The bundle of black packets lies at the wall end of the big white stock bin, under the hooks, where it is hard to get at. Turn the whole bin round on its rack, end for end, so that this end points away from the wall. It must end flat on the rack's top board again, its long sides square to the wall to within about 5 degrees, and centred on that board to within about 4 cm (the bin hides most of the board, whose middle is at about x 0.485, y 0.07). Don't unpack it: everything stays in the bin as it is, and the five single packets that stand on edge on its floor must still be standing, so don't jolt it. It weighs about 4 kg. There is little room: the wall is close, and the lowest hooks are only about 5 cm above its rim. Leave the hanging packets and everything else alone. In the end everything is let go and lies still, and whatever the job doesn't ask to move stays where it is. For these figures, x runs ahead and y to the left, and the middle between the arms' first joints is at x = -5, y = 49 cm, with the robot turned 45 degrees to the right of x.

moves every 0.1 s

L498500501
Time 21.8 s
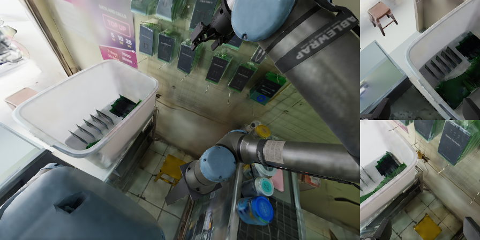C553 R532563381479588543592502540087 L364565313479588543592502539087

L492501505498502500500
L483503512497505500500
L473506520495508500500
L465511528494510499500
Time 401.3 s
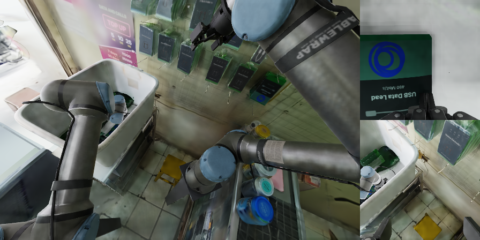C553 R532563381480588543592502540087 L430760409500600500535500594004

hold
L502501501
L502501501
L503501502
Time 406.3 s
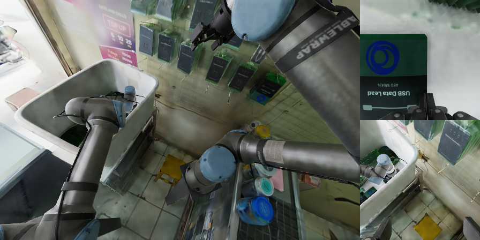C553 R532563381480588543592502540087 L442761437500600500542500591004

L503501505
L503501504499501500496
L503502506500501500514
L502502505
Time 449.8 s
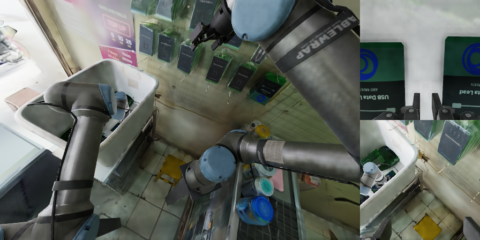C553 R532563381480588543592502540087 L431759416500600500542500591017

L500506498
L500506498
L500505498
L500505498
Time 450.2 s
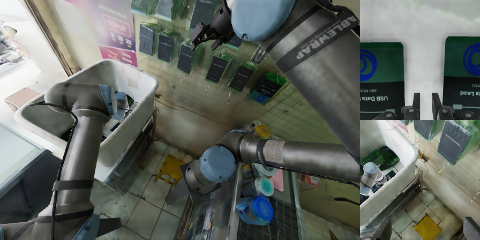C553 R532563381480588543592502540087 L431759416500600500542500591017

L500506498
L500506498
L500506498
L500506498
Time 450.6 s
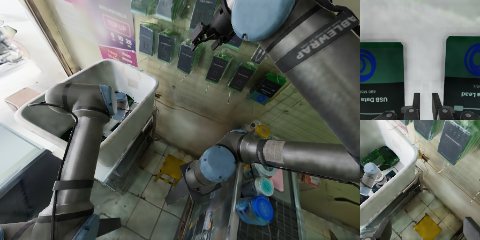C553 R532563381480588543592502540087 L431760416500600500542500591017

L500506498
L500505499
L500504498
L500503498
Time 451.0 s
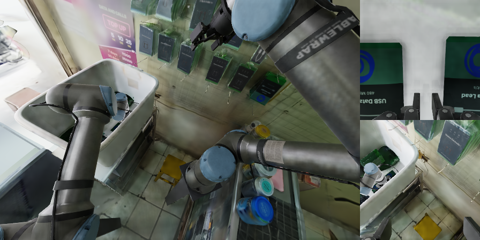C553 R532563381480588543592502540087 L431761416500600500542499591017

L500503497
L500503498
L500503498
L500502499
hold
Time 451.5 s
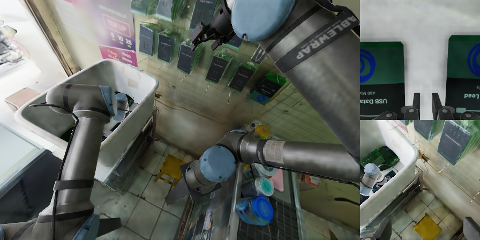C553 R532563381480588543592502540087 L431762416500600500542500591017

L501502501
L501503501
L502503503
L502501504
L503500506
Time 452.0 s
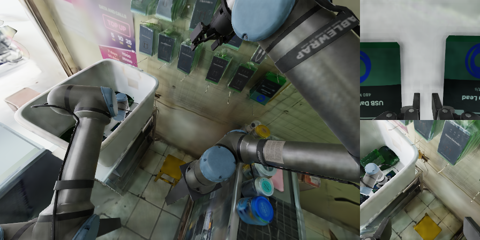C553 R532563381480588543592502540087 L432763417500600500542500591017

L504500507
L505501509
L505500510
L505500510
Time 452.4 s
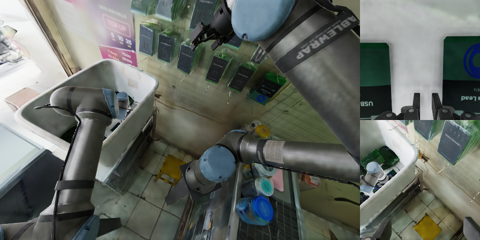C553 R532563381480588543592502540087 L433763420500600500542500591017

L505500511
L506501511
L506500511
L506500511
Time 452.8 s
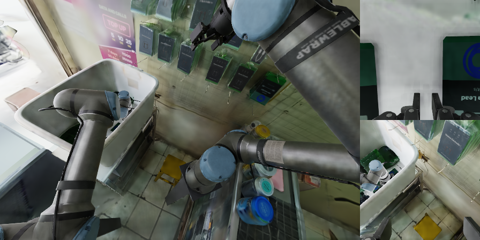C553 R532563381480588543592502540087 L435763424500600500542500591017

L506500512
L506501512
L506500512
L506500511
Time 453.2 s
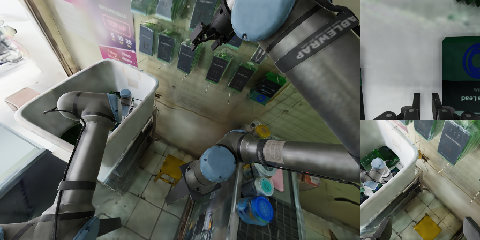C553 R532563381480588543592502540087 L437763428500600500542500591017

L506500511
L504501507
L504501506500500500507
L504500506500500500507
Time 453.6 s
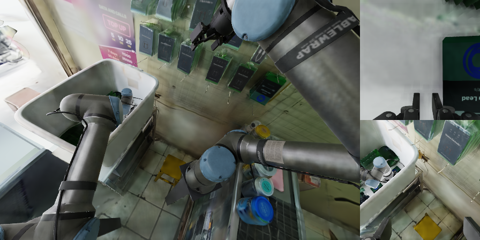C553 R532563381480588543592502540087 L438763431500600500542500591021

L504500507500500500507
L504500507
L504501506
L504500507
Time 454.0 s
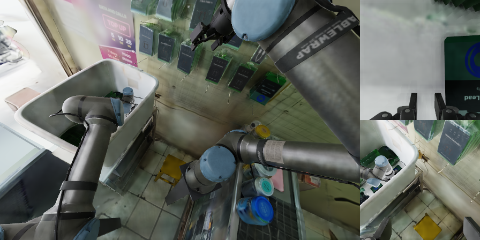C553 R532563381480588543592502540087 L439763434500600500543500591025

L503500505
L503500505
L503500504
L503500504
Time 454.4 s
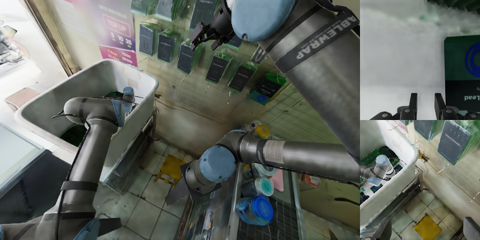C553 R532563381480588543592502540087 L440763436500600500542500591025

L502500504
L502501504
L502500503
L502500502
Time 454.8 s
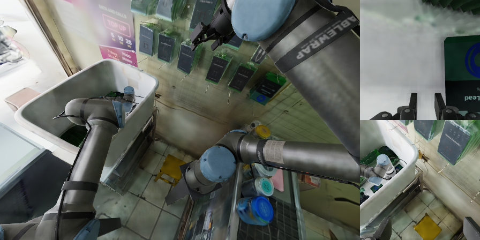C553 R532563381480588543592502540087 L440763437500600500542500591025

L502500502
L502500503
L503500503
L502500503
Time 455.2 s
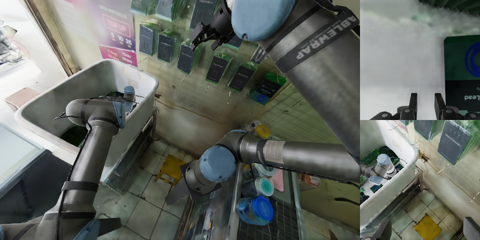C553 R532563381480588543592502540087 L441763438500600500542500591025

L502500502
L502500502
L502500502
L502500503
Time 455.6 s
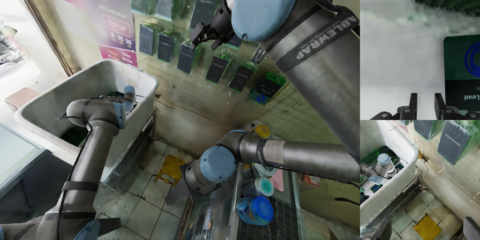C553 R532563381480588543592502540087 L441763439500600500543500591025

L502500502
L502500503
L502500502
hold
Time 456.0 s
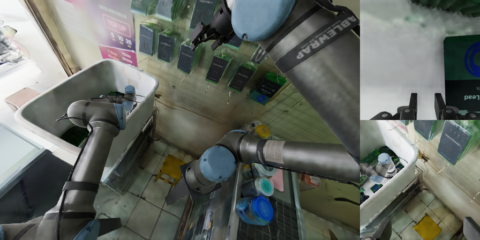C553 R532563381480588543592502540087 L441763439500600500542500591025

hold
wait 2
L501500502500499500500
L502500504
L503500505
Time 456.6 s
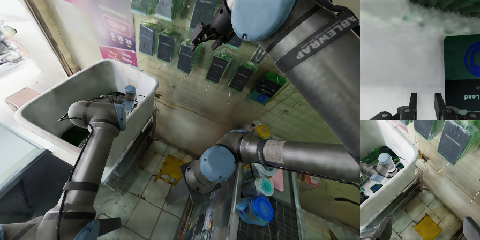C553 R532563381480588543592502540087 L442763440500600500542500591025

L503500504
L502500504
L502500504
L502501503
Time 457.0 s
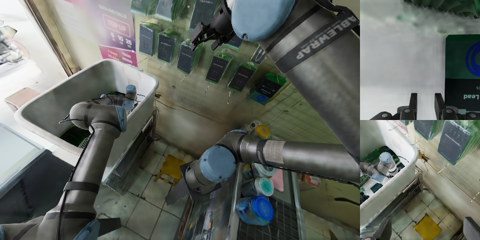C553 R532563381480588543592502540087 L443763442500600500542500591025

L502500503
L502500502
L502500502
L502499501
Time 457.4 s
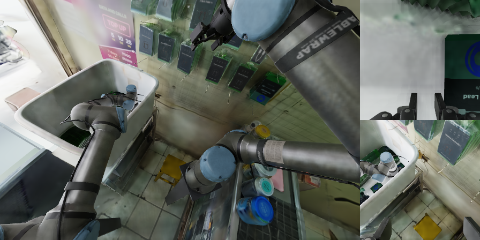C553 R532563381480588543592502540087 L443763442500600500542500591025

L501497501502500499500
L501495500503500499500
L501491502504500498500
L499489504505500498500
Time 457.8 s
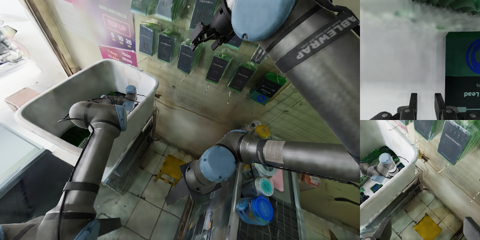C553 R532563381480588543592502540087 L444762442502600503542497591025

L499488504506500498500
L499488504506499498500
L499488504505499498500
L499488505505500497500
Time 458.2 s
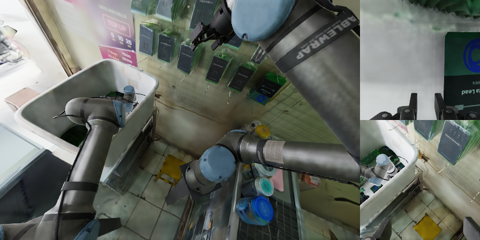C553 R532563381480588543592502540087 L444759442504600509541490591025

L499488505506500497500
L500488505507500497500
L500488505507500498500
L500488505506500498500
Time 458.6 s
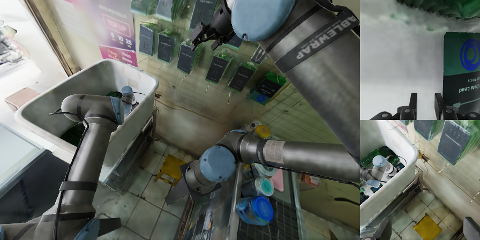C553 R532563381480588543592502540087 L445757443508598516541482590025

L499488506506500498500
L500488506506500497500
L500488506506500497500
L500488507506500497500
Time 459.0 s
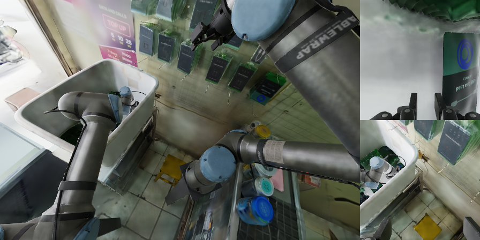C553 R532563381480588543592502540087 L445754444511597523540475588025

L500489507507500497500
L500489508508500497500
L500489507508500497500
L501490508508500497500
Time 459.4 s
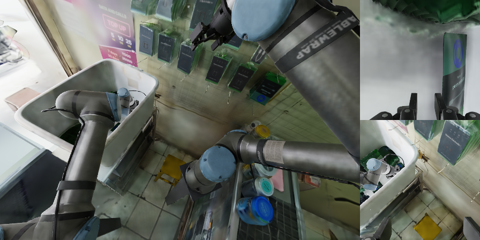C553 R532563381480588543592502540087 L446751446515594531539465585025

L501491508508499497500
L501491509508499496500
L501493508508500496500
L501494508509500496500
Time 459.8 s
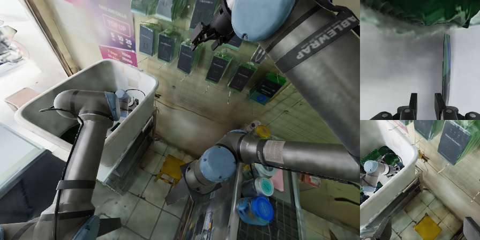C553 R532563381480588543592502540087 L447748450519589541537455581025

L502496507509500496500
L502497506509499496500
L502497506508500496500
L501498505508500496500
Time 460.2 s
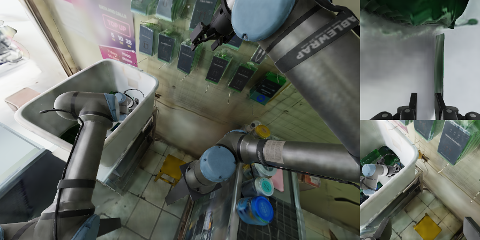C553 R532563381480588543592502540087 L448746452524583551534444575025

L501498505508500496500
L500499503506500498500
L500499503504500498500
L500499503504500498500
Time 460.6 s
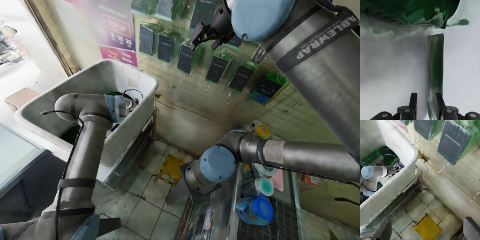C553 R532563381480588543592502540087 L449746454526578557532437571025

L501499504505500498500
L500498504505499498500
L500498504504500498500
L500499503504500498500
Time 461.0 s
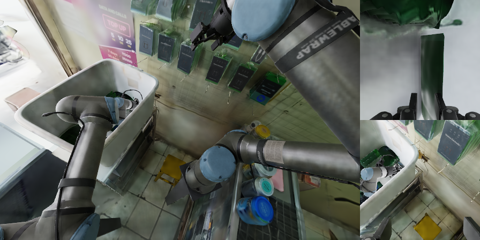C553 R532563381480588543592502540087 L449745455528574561530432567025

L500500503503500499500
L500500502503499499500
L500499503503500499500
L500499502503500498500
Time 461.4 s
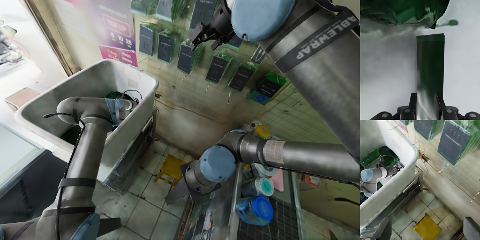C553 R532563381480588543592502540087 L450745456529571564529429564025

L500499503503500498500
hold
L499499502
L499499502502500499500
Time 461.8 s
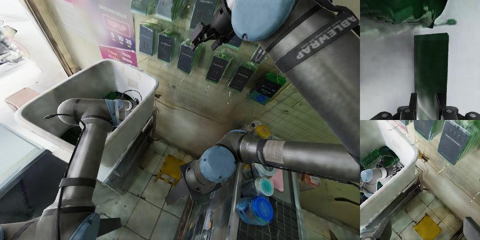C553 R532563381480588543592502540087 L450745457530569566528427563025

L499499503503500499500
L499499503503500499500
L499499503
L499499503502500499500
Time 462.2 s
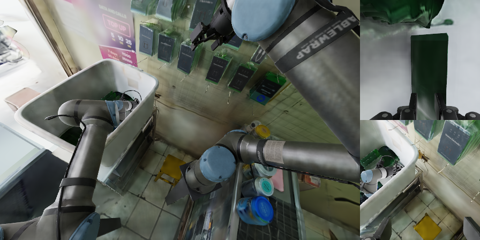C553 R532563381480588543592502540087 L450744457531567568527425561025

L499499502
L499499501502500499500
L499499502
hold
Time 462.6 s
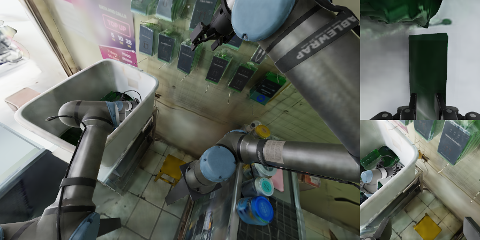C553 R532563381480588543592502540087 L451744458532565569527424559025

hold
hold
hold
L499498499
L499497499
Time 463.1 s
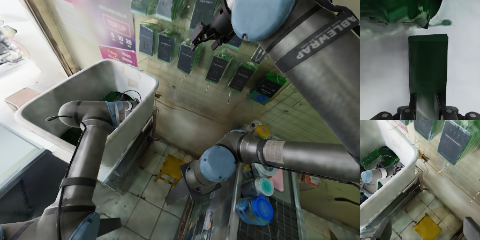C553 R532563381480588543592502540087 L450745458532565569527424560025

L499496499
L499493502
L499494502
L499495502
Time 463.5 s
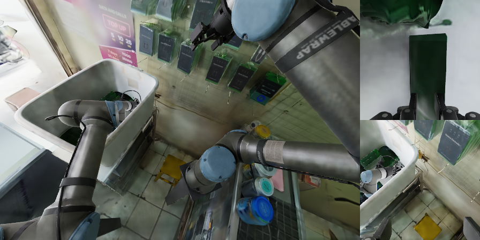C553 R532563381480588543592502540087 L450744457532565569527424560025

L499496502
L499496501
L500497501
hold
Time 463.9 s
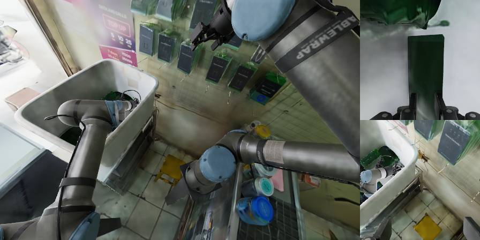C553 R532563381480588543592502540087 L450743458532565569527424559025

hold
L500499500
L500498500
hold
hold
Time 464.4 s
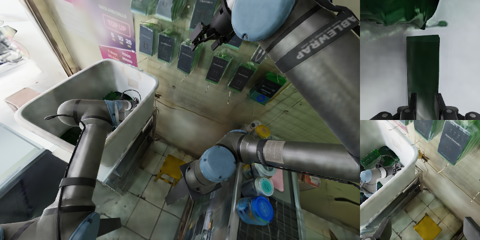C553 R532563381480588543592502540087 L450743458532565569527424559025

hold
hold
hold
L500499500
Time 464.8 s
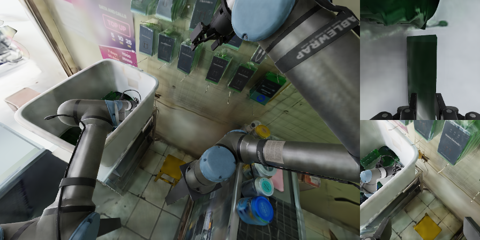C553 R532563381480588543592502540087 L450743458532565569527424559025

hold
hold
hold
hold
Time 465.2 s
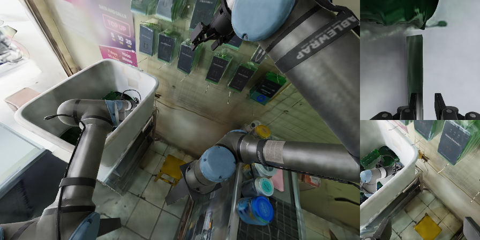C553 R532563381480588543592502540087 L450742458532565569527424559025

hold
L500501500499500501500
L500502501497500502500
L501503502492500504500
L503503503490500504500
L502501503493500503500
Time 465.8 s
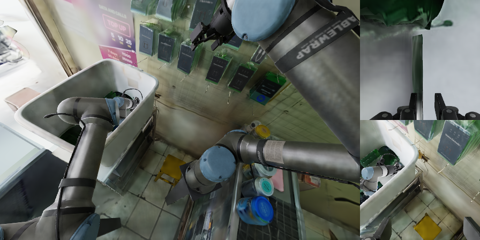C553 R532563381480588543592502540087 L450744458529572563530431566025

L502501503494500503500
L502502503493500503500
L502501504493500504500
L501501503494500503500
